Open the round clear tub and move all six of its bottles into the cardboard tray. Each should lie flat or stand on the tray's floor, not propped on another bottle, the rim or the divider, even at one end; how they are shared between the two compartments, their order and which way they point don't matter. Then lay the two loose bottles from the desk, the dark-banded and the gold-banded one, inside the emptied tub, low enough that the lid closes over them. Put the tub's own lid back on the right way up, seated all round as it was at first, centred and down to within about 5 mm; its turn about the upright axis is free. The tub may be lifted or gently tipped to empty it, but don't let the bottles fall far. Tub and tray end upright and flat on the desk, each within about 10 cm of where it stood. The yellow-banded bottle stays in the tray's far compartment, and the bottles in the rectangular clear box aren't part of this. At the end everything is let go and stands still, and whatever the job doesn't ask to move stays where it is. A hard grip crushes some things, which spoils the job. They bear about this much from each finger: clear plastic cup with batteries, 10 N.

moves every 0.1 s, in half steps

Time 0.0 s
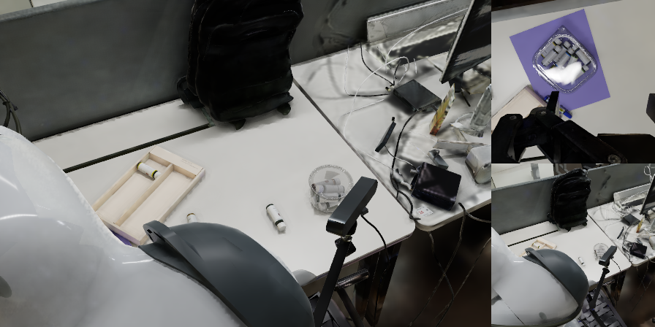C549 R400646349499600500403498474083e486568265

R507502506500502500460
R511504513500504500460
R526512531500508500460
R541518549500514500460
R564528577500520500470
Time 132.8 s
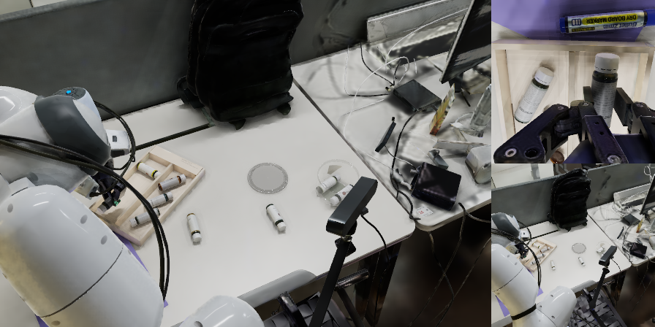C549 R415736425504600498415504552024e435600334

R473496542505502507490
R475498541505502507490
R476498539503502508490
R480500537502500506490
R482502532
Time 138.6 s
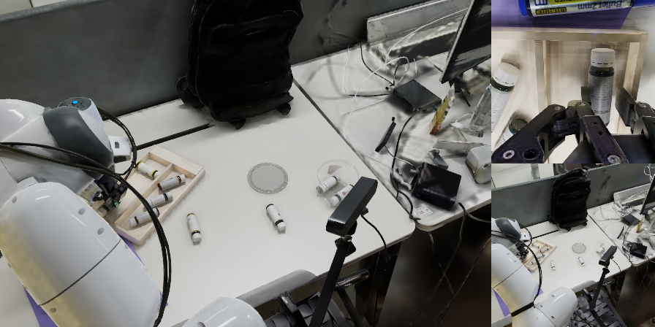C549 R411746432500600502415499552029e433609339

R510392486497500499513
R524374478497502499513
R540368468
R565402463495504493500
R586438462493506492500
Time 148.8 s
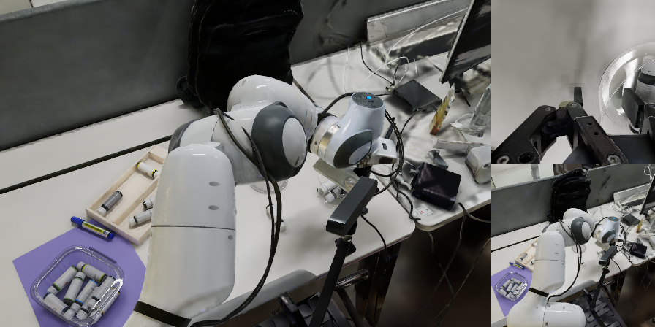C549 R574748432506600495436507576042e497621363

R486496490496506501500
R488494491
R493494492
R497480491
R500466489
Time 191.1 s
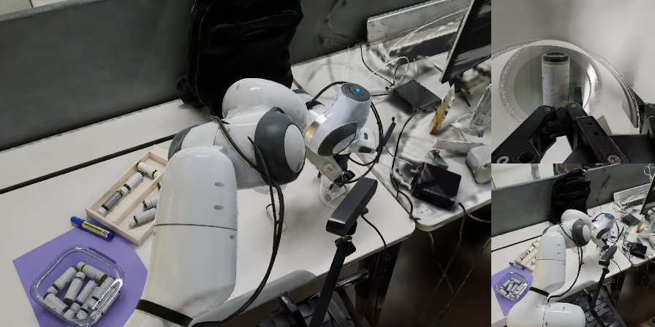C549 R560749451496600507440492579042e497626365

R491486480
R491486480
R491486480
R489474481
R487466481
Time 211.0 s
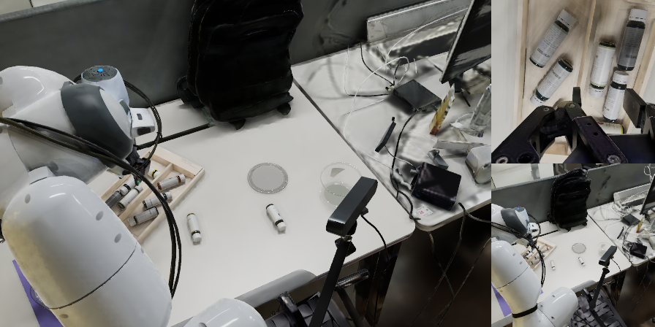C549 R427728436498600502409497542044e441597336

R677458380496416495500
R687474376498410494500
R671478384499416496500
R646478393497422499500
R600476419498442501500
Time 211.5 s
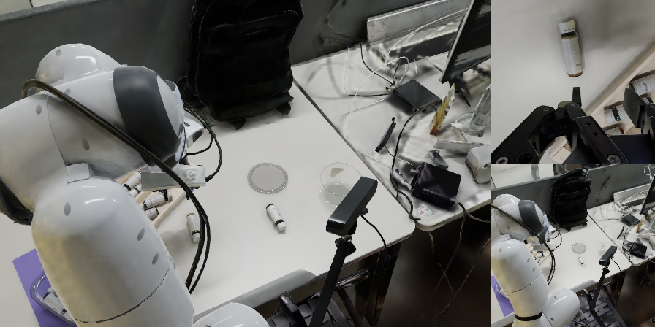C549 R462725417500600500401500486044e458582330

R565478440500456500500
R529480462500474500500
R508484476502484499500
R500488483501492497500
R502490487501494497500
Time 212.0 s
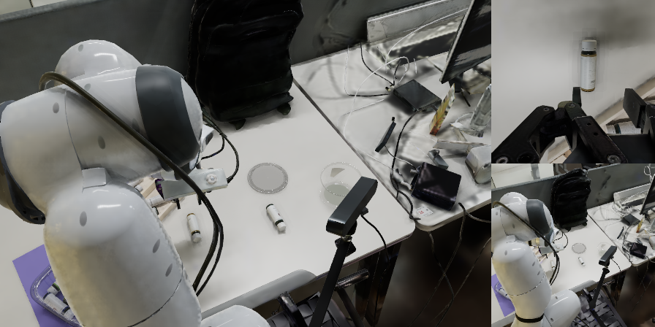C549 R467723413499600500404499473044e463578327

R504488488
R507488489
R505488490
R504490492
R502492495
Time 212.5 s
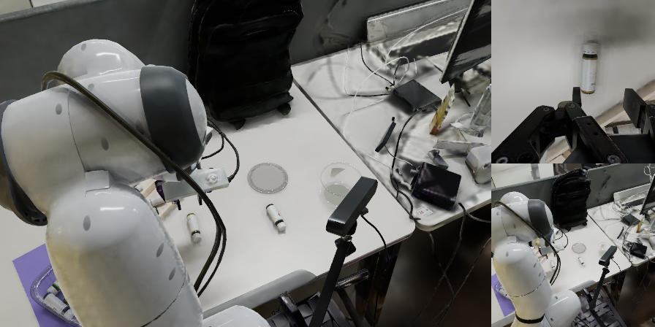C549 R468722411500600500405500470044e464577325

R499496498
hold
hold
R501504502
R501504502
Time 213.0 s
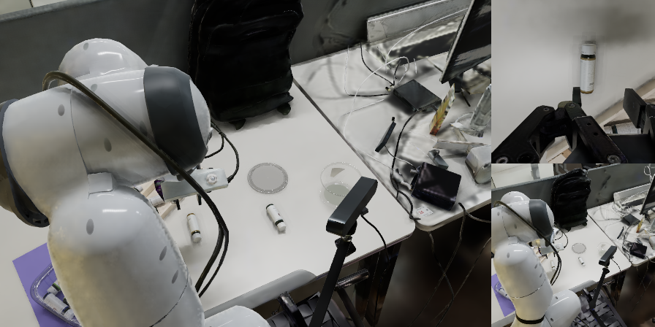C549 R468721411499600500404500471044e465576325

R503504501
R503504501
R503504501
R503504501
R503504503
R503504503
R501504504
R501504502
R501504502
R501504502
R501504502
R501518504
R501530504
R501564508
R500594511500498500500
R498614513
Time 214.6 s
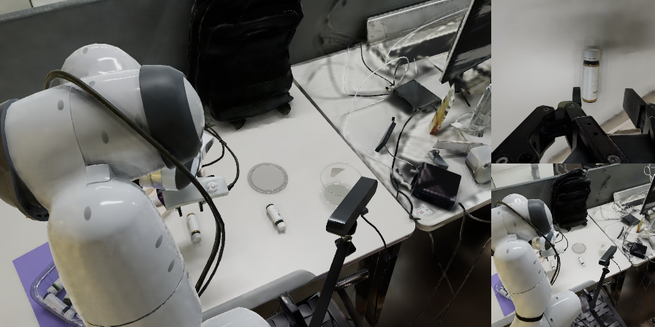C549 R468727410501600500404501471044e463579328

R500624517
R499602522
R497576522499496504500
R495546521
R492524520502498506500
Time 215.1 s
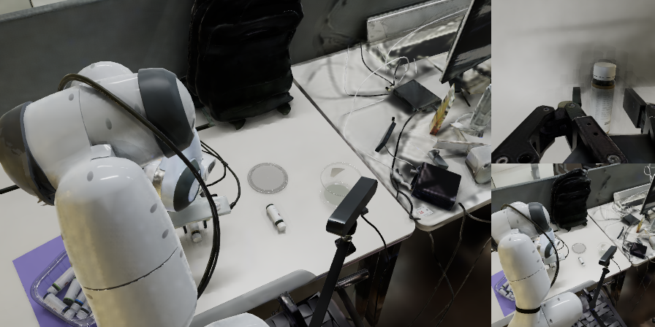C549 R469746410502600499405502470044e459590341

R490508519502500506500
R488502515502500506500
R489502510502500506500
R491502505502500506500
R492502503
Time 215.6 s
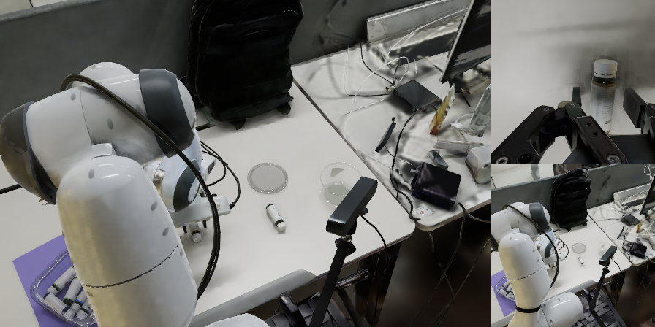C549 R469747411502600499405502470044e459591342

R496502499
R496502499
R496502499
R496502499
R496502499
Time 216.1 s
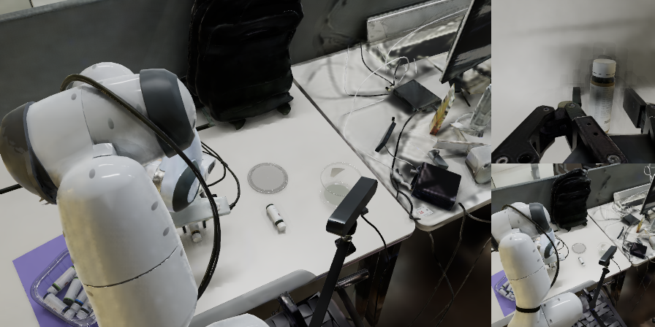C549 R469747411501600499405501470044e459591342

R497500499501498504468
R500500500501500502468
R500500500501500502469
R500500500500500500484
R499500498500500500489
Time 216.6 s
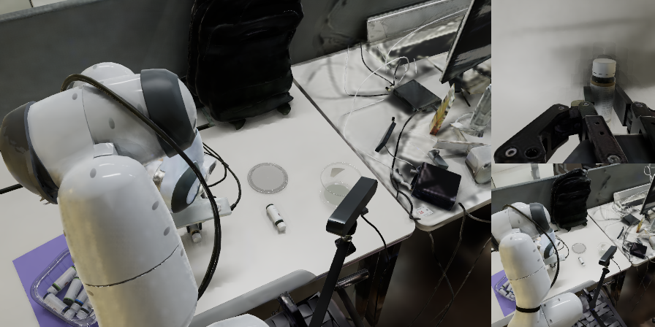C549 R468747411500600500405500470023e460590341

R499500498500500500489
R499500498500500500489
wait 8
R499486498
R499472498
R502434499
R504398499
R520368501499506498490
R533350497496514499490
R561372497496524499490
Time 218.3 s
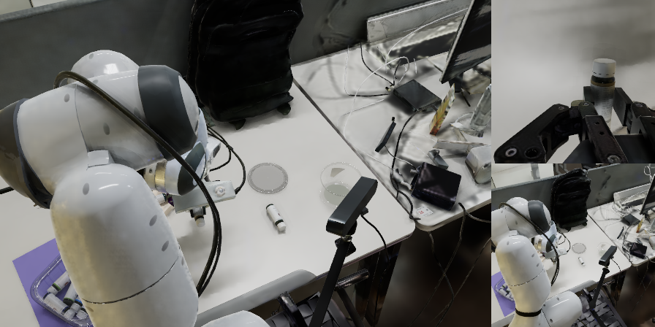C549 R472736415501600501404501471023e461585336

R587402500493532498490
R625442510492540496490
R652468521491548493490
R685482541490558491490
R707488559491564488490
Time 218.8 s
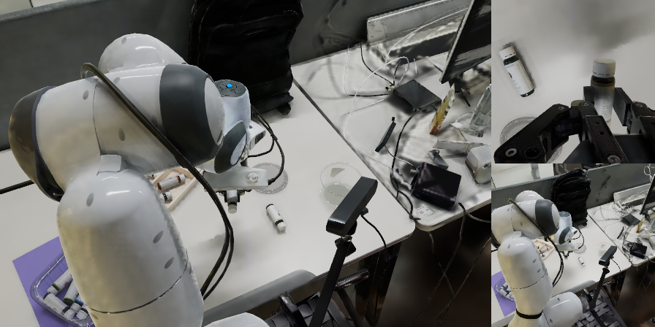C549 R494724417500600500400500496023e468581333

R722496572491568486490
R728502581491570486490
R719506582491570486490
R714506584493570486490
R690506577493562488490
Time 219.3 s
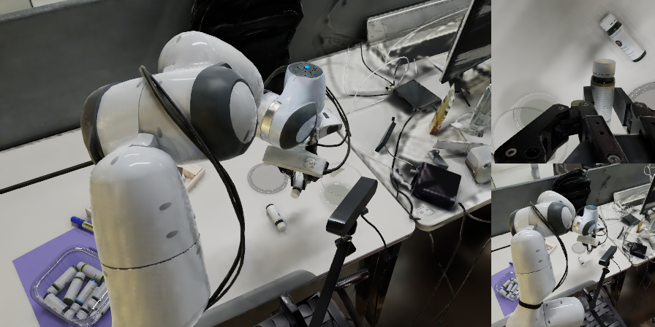C549 R540723428505600496410506542023e479593348

R669504572493556488490
R636500563494546489490
R612496555494538489490
R578492544495528491490
R555490535495522493490
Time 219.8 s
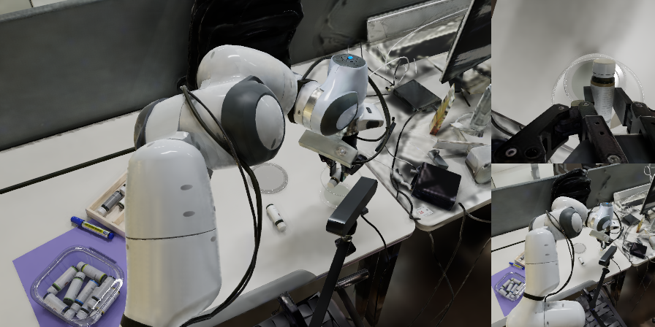C549 R563725436508599494423510563023e488607358

R530488525496514495490
R517486517494510496490
R508484510494508496490
R507484508494508496490
R508484505494506496490
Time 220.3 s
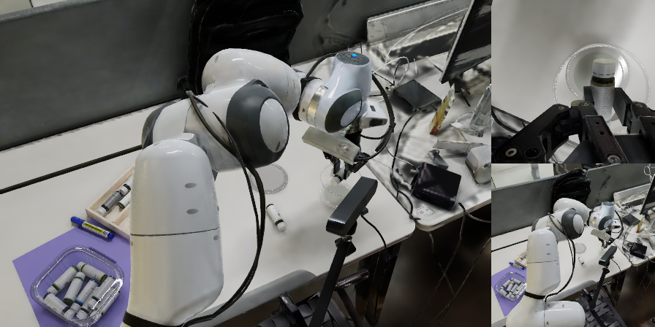C549 R565726438508599493425510566023e490610359

R508484504494506496490
R508486504496504495490
R505492502496502495490
hold
hold
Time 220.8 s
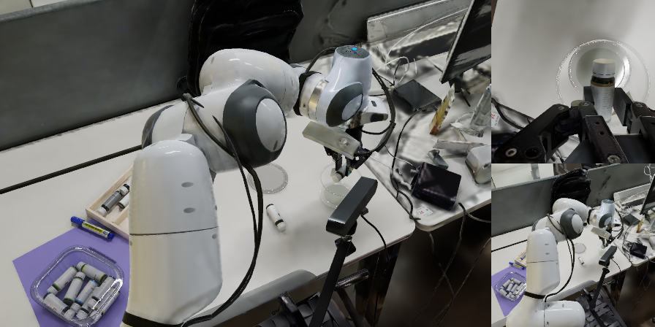C549 R566724439509599491427513567023e489611360

hold
R503500497
R503498497
R503496497
hold
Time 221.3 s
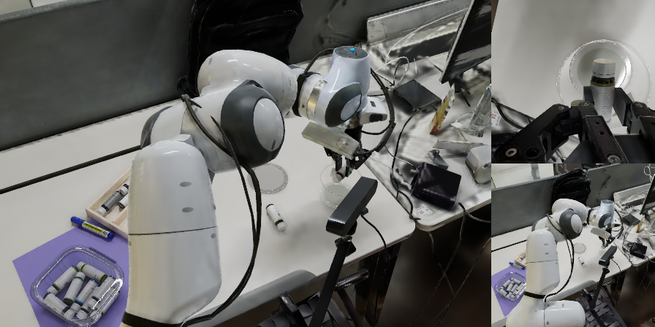C549 R566724439510599491427514567023e489612361

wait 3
R499510498
R501524497
R507556495
R511586494
R511598496
R513598502
R512574509505500502490
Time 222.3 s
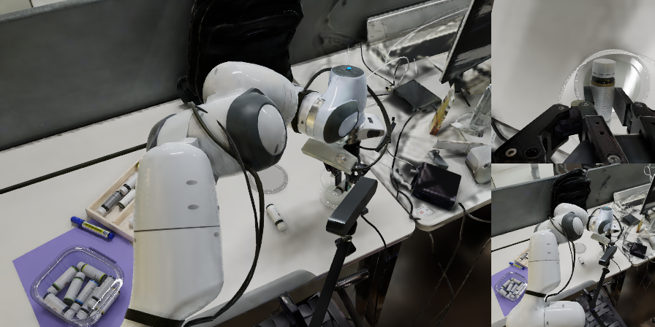C549 R568735436511599488427516566023e490617363

R507548514508500504490
R503528520510500505490
R501518521510500505490
R499514520508500505490
R498514518508500505490
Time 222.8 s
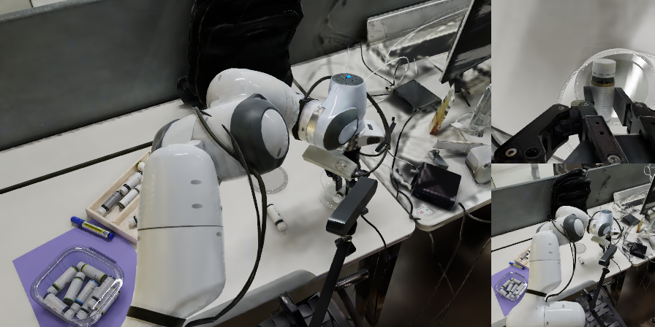C549 R569740436512599488427517567023e491620364

R498514518508500505490
R497514516508500505490
R499514515508500504490
R499514515508500504490
R500512513506498504514
R501510508
R502504506
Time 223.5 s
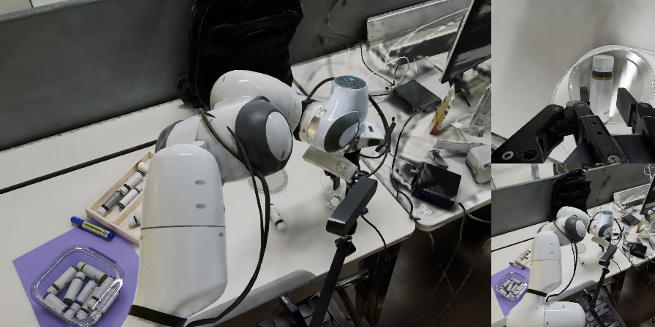C549 R569742437509599491427513567034e492621364

R501500504502500499495
R498500501500500500489
R496500499500500500489
R497500497
hold
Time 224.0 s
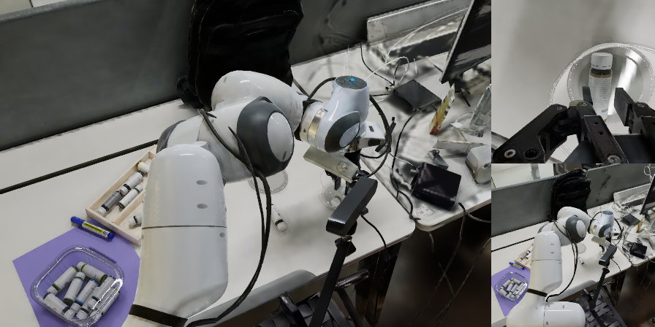C549 R569742438509599491427513567026e493621364

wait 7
R497496497
R496490495
R493480492
R490468491
R486440492
R483412494
R478390493498500501518
R474380488497500503518
R456402473496486506518
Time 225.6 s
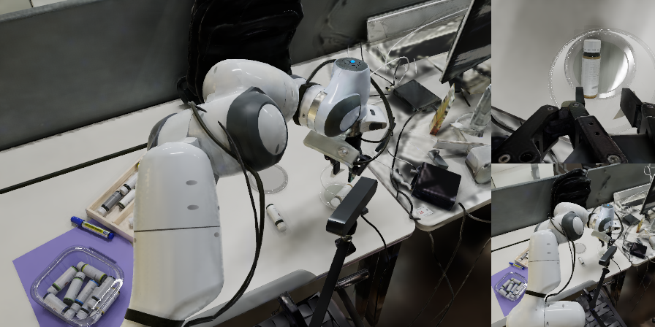C549 R568731441510599494427512567038e490616362

R444430459494472507505
R406460436493440509500
R375478420491414512500
R337484409495386515500
R310482399497370516500
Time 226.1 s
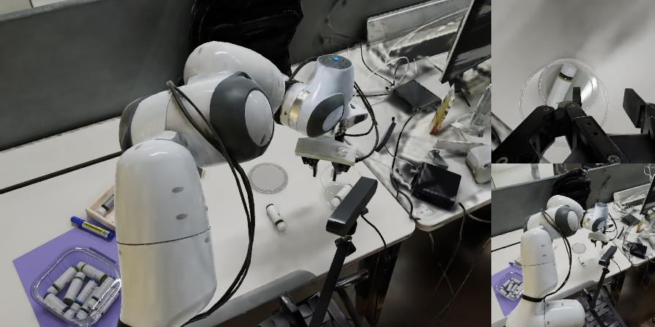C549 R551726435506600495403507525044e484602355

R312476400502372516500
R324470403503380514500
R368468418504408511500
R406468436505432507500
R449470459503460503500
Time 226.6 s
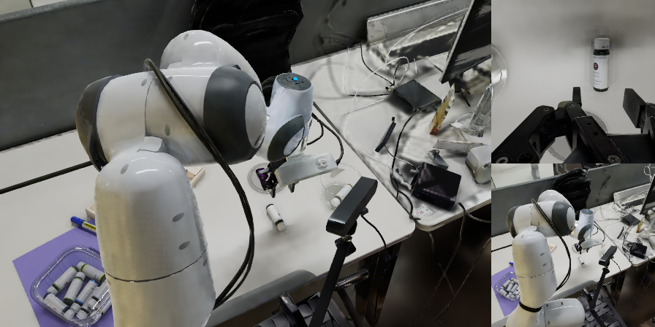C549 R524725423499600499407499463044e480586342

R476474475502478499500
R490478484501488497500
R495480491501492497500
R493482494499494498500
R493480494499494498500
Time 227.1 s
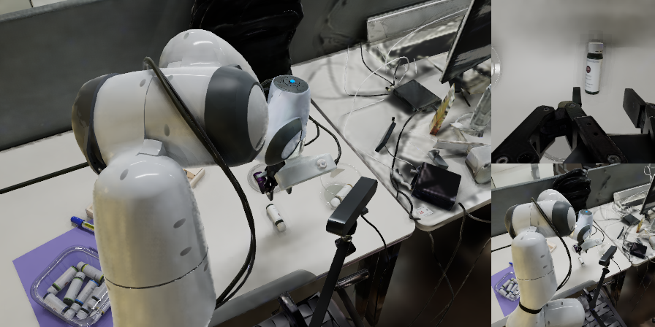C549 R523724421500600499410499457044e480584340

R492482495
R492484495
R493490494
R499496496
hold
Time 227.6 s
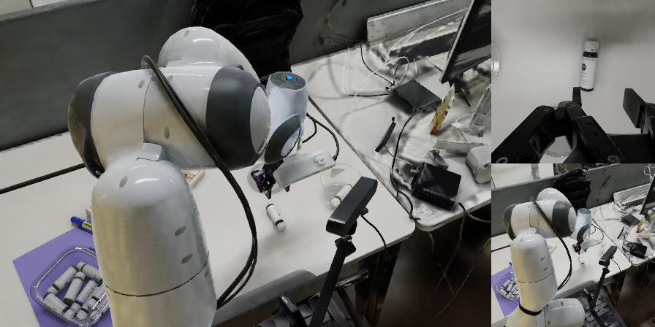C549 R521721420500600500410500455044e480582337

R503504501
R503504503
R503504503
R503504503
R503504503
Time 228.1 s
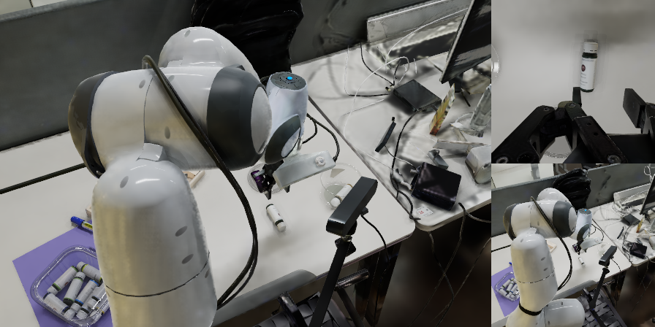C549 R521722420500600500410500456044e481582337

R503504503
R503504503
R501504504
R501504504
R501504504
R503504503
R503504503
R503504503
R503504503
R504516505500502500500
R504528505
R507562506500508500500
R507592508502512499500
